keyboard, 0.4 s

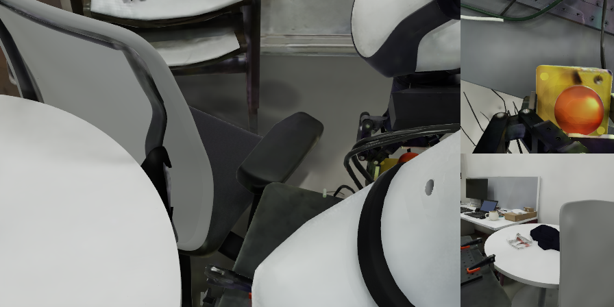R 229 617 495, -1 97 -24, -100 0 3, 75. Camera 795, 0 75 66, 100 0 0

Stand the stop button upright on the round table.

> a53 r5 s3 q13 x41
